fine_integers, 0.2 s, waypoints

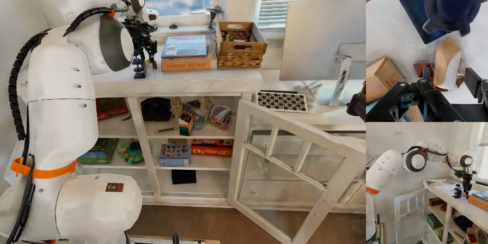R 758 42 432, 5 -4 -100, 46 89 -1, 51. Camera -186 -253 853, 76 12 -64, 10 -99 -7
75756,4199,43228,7246,29932,-369,5075

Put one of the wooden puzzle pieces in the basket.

75843,4151,41538,7209,29778,-290,5085
